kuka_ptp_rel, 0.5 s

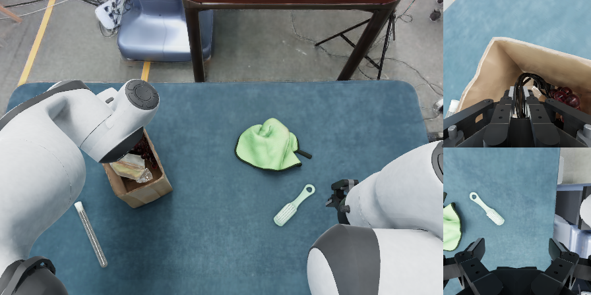R joints 0 -40 -1 -154 1 112 45, 324 -252 305, -2 2 -100, -100 2 3, 85. L joints -21 24 16 -119 36 138 -128, 588 278 109, 7 49 -87, 76 -59 -27, 10. Camera 252 -38 876, 39 0 -92, 1 -100 0

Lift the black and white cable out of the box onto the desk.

L: PTP_REL {A1 -2.24, A2 2.60, A3 -0.48, A4 10.90, A5 -1.52, A6 -20.35, A7 7.92}
L: GRIP(0.1)
